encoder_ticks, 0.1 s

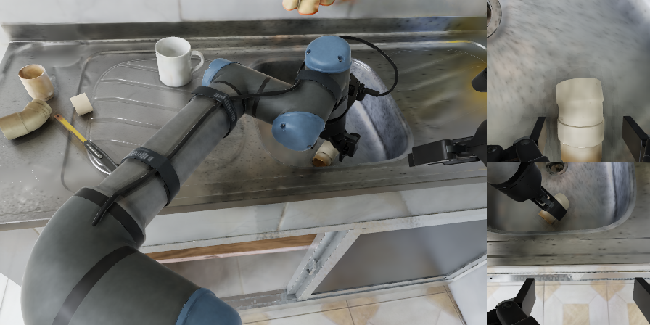R joints -72 -53 -113 -76 83 16, 371 -388 252, 48 2 -87, -1 -100 -3, 87. L joints -127 -134 -51 -71 79 5, 567 -324 42, 8 -29 -95, -71 -69 15, 71. Camera 90 1 663, 59 -15 -79, -15 -99 7
1226,1442,765,1184,2991,2227,87,603,518,1469,1243,2952,2110,71

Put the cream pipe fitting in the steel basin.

1226,1442,765,1184,2991,2227,87,605,536,1534,1163,2952,2111,71
